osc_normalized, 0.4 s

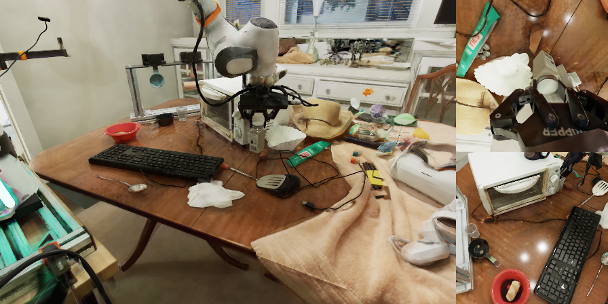R 687 -191 107, 30 23 -93, -59 81 1, 45. Camera 11 -654 417, 66 60 -46, 66 -75 -3

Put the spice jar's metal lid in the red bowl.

[0.002, 0.001, -0.038, 0.005, 0.000, -0.004, 0.91]
